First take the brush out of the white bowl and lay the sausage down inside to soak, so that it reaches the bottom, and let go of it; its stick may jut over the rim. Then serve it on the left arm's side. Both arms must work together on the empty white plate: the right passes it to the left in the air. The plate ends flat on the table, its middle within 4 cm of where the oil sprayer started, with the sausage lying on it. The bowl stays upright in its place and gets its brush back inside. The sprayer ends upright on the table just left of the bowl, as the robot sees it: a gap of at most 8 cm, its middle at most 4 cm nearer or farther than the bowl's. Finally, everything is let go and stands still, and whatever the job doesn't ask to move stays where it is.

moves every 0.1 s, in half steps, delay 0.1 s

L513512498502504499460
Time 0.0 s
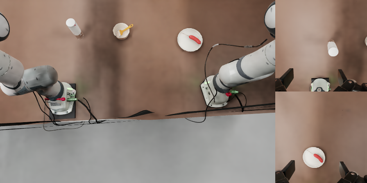C580 R608672444494600494599507514088e629615330 L375671424499598478600501498088e369616322

L528524494505510496460
L548542492508516494460
L567554486511522492468
L573558478514526492483
L575556470516526491493
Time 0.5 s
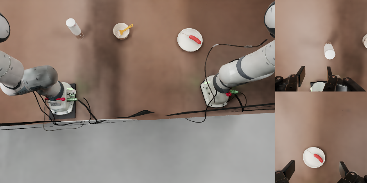C580 R608672444494600494599507514088e629615330 L381678425500598480600498492044e370615321

L571554465517526493500
L568552465517526493500
L567554466517526493500
L568554467517526490500
L566554469517526490500
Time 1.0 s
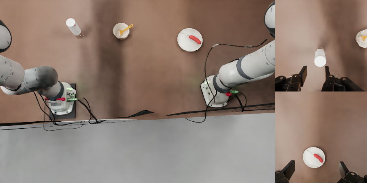C580 R608672444494600494599507514088e629615330 L395689423503599488597494476040e373613313

L568554470517526490500
L568554470516526491500
L569554472516526491500
L569552472517528490500
L567552473518526491500
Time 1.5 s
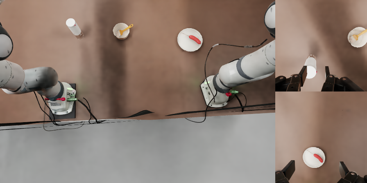C580 R608672444494600494599507514088e629615330 L409702420508599494591490460040e376613309

L565552474518526491500
L565550474518526491500
L567550473517526490500
L565548474517526490500
L567548476516526491500
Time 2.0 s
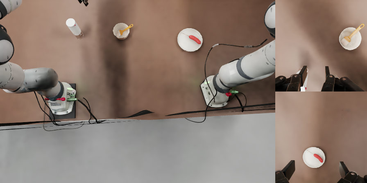C580 R608672444494600494599507514088e629615330 L423714417514599501583489445040e377613307

L566550479516526491500
L570552481516526491500
L573556484516526488500
L575560487515526489500
L576564489513526488500
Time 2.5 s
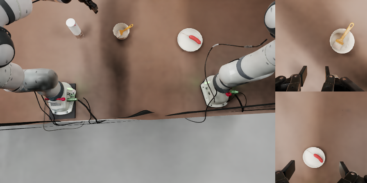C580 R608672444494600494599507514088e629615330 L435724413519598507573491432040e379613307

L577564490513526488500
L580564491513528488500
L580564491513528488500
L580564491513526488500
L580564491512526486500
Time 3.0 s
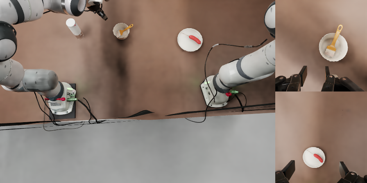C580 R608672444494600494599507514088e629615330 L448736410526596512560494420040e380614315

L580566491511526487500
L578568492512526489500
L574564496512526489500
L556548499510520490500
L547542503510518493500
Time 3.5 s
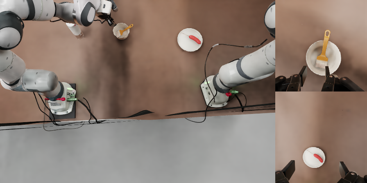C580 R608672444494600494599507514088e629615330 L461748408534593513547495412040e382618326

L542534506510516493500
L540530508510516493500
L540526508508514494500
L534518510506512495500
L531514512506510495500
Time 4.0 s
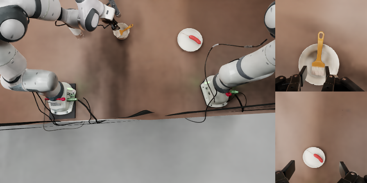C580 R608672444494600494599507514088e629615330 L466755407537592514540497409040e383622334

L528512514506510495500
L527512513508510497500
L527514513506510495500
L527514513506510495500
L524514512505508496500
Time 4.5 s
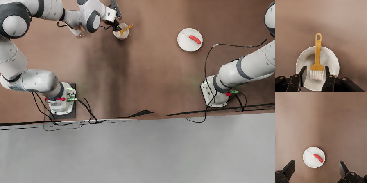C580 R608672444494600494599507514088e629615330 L468758407539591514537498407040e383624337

L521508512505506496500
L521502512505506496500
L517498513506506498500
L515496511506504498500
L515496511504504499500
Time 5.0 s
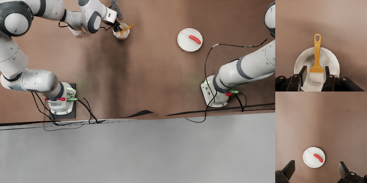C580 R608672444494600494599507514088e629615330 L470760407540591514535499406040e384626340

L514498509
L512500509
L506502508
L502504506
L500502503
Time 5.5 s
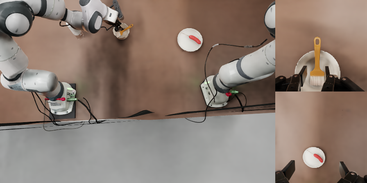C580 R608672444494600494599507514088e629615330 L472759408541590515534500406040e384626340

hold
hold
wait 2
L504514502500500500494
L511532505500500500494
L520548507500500500495
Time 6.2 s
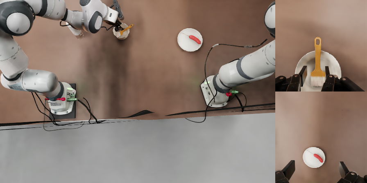C580 R608672444494600494599507514088e629615330 L472760409540590515533501406037e385627341

L529560509
L532560509
L530556510
R498516491500496500462 L524546509
R499530481500492500462 L520534510
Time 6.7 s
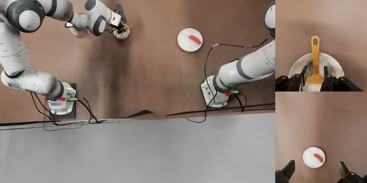C580 R608673444494600494599507514088e629615330 L475770410540590515532501405035e389633347

R497548472502488499463 L513520508
R497556462503484500478 L509508506
R497558452504482499493 L505500504
R499556444504480499500 L502496503
R501556440506480498500 L501496502
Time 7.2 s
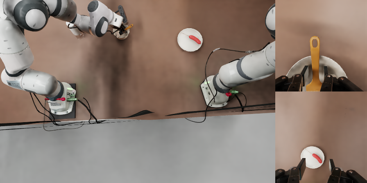C580 R607683441494600492598507520051e630614328 L477774411541590515531501405035e392636350

R501556440506480498500 L500496500
R502556442506478498500
R505558442508478497500
R504558445508478497500 L500496500499500498466
R504558445508480497500 L500498500500500500466
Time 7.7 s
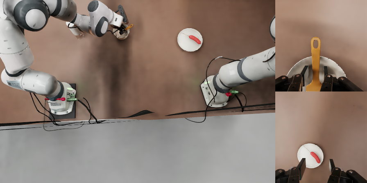C580 R606695434495600493595507531051e631613321 L477774411541590515533500406034e392636350

R504556445508480497500 L500498500500500500467
R504556445508480497500 L499498498500500500482
R504554445506478498500 L499498498500500500487
R504554445506478498500 L499498498500500500487
R504554448506478498500 L499480498500500500487
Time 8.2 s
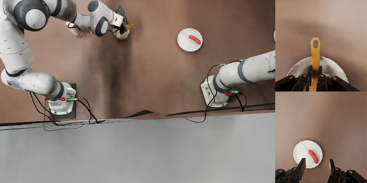C580 R606708426496600493591507542051e632612315 L477773411541590515533500406014e392636350

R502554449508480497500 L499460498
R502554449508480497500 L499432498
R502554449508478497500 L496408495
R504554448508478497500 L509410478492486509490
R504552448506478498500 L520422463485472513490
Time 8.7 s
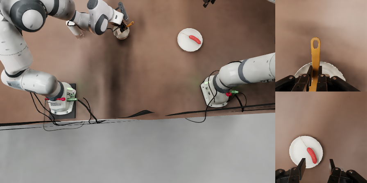C580 R605720419497600494586506551051e632612311 L479767412542589516535501406011e392633347

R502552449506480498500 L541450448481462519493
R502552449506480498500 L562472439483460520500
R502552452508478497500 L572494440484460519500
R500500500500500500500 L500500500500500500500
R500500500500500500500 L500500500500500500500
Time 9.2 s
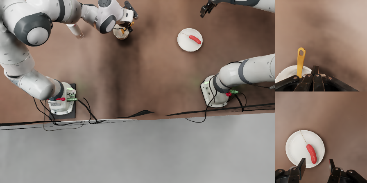C580 R605732411498600495580505560051e633612310 L489759403530594515555496416001e400628335

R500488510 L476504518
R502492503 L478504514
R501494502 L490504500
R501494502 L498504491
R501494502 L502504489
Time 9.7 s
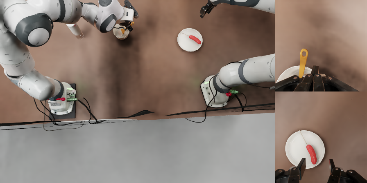C580 R605732412498600495580505560051e633612310 L488759405530594516556496417001e400628334

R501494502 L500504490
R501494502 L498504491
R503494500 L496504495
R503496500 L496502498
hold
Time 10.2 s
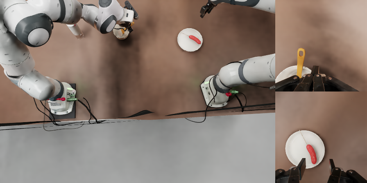C580 R605732412498600495580505560051e633612310 L488760404530594515554496416001e400628334

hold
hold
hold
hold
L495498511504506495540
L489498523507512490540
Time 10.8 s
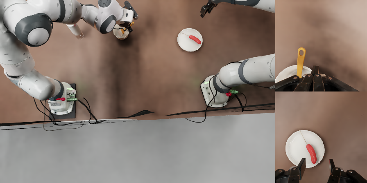C580 R605731412498600495580505560051e633612310 L488760404531594515554496416001e399628335

L479502533512518486540
L474506539513520483528
L475512541513522483517
L481514539513522483505
L494518532509518486500
